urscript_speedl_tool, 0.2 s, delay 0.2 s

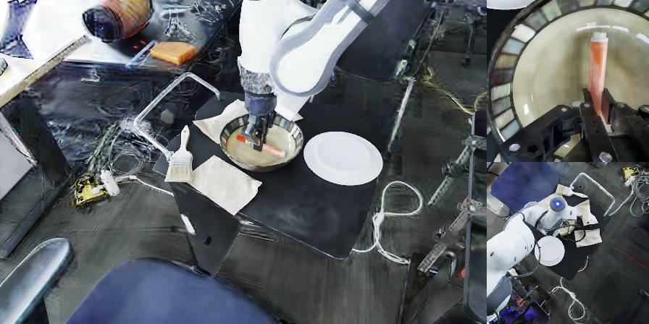R 28 516 578, 0 100 0, -52 0 -86, 15. Camera 553, -2 71 71, 100 2 0

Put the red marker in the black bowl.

speedl(in_tool([0.000, 0.002, 0.000, 0.00, 0.00, 0.00]), a=5)
rq_move(254)
